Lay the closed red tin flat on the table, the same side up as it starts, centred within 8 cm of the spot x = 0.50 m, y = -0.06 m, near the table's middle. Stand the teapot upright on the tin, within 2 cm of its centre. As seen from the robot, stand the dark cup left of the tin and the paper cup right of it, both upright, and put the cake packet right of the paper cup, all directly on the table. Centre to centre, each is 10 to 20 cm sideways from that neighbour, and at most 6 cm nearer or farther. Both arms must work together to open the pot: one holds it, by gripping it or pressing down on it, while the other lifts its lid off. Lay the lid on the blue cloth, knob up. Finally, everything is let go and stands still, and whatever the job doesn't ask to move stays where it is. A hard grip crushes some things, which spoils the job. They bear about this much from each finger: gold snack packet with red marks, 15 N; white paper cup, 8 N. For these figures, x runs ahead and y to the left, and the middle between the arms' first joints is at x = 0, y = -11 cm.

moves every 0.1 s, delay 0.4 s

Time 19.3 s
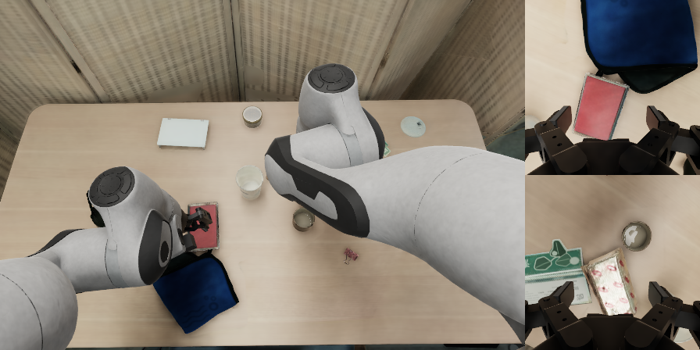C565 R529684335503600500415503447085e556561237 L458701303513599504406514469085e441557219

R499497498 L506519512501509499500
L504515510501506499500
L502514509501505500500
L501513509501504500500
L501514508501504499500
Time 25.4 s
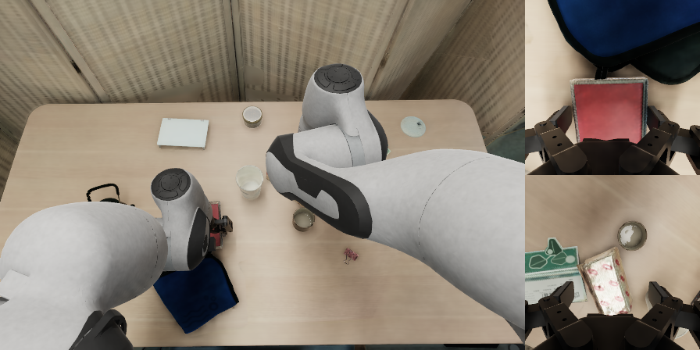C565 R529683334499600500416500446085e556561235 L466721309503600500400503493085e453568241

L499498499
L501499498
L501499498
L500499498
L500499498
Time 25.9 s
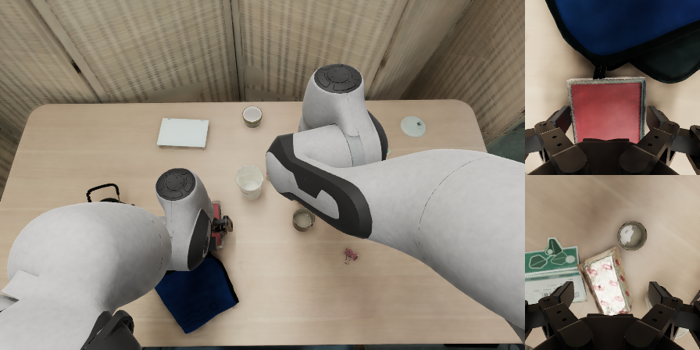C565 R529683334499600500416500446085e556561235 L465721309500600501400500492085e455568241

L499499498
hold
hold
hold
hold
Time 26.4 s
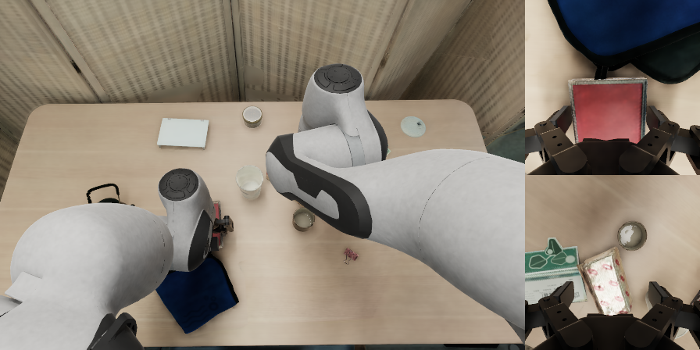C565 R528683334499600500416500446085e556561235 L465721309499600500400499492085e455568241

L501499500500500499475
L501499500500500499475
L501499500500500499479
L500499500500500499480
L500499500500500499480
hold
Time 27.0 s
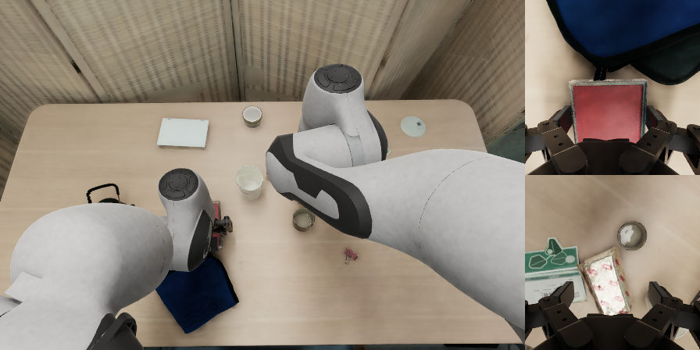C565 R528683334499600500416500446085e556561235 L465721309499600500400499492081e455568241

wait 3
L501493509500502500490
L502487519500504500490
L503486528500506500490
L502488533500507500490
L500493532500508501490
